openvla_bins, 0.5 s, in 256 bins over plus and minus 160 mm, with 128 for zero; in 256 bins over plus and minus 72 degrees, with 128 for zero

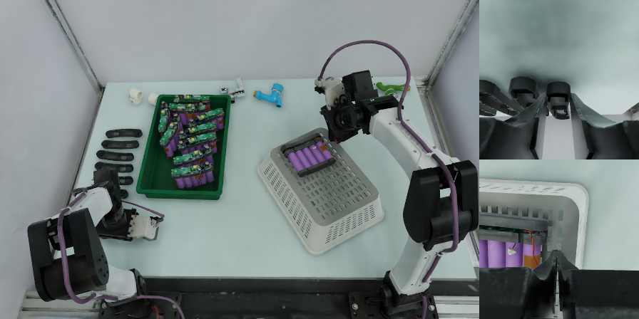R 251 -65 995, -25 3 97, 86 -45 23, 0. L -367 200 1018, -13 52 84, -8 84 -53, 25. Camera 963, -6 -54 -84

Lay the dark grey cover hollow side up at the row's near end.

126 140 138 127 128 129 0 128 128 127 128 128 128 106
